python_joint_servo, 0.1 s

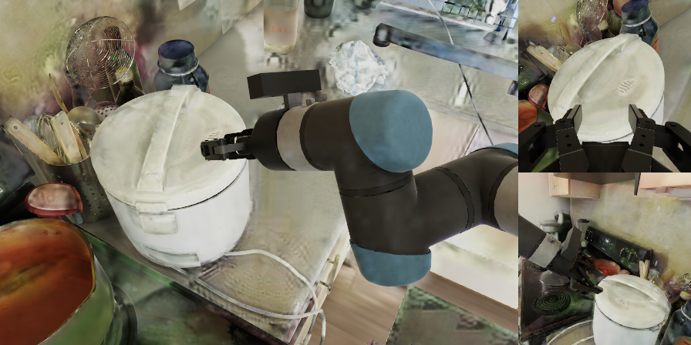R joints -217 -101 135 -174 -70 8, 519 -117 458, 78 -16 -60, -43 -84 -33, 54. Camera 266 247 905, 32 -58 -75, -88 -48 0
arm.servo_j([-3.785, -1.768, 2.357, -3.033, -1.225, 0.148])
arm.gripper.move(0.054)

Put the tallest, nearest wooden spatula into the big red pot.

arm.servo_j([-3.609, -1.623, 2.228, -3.148, -1.340, 0.044])
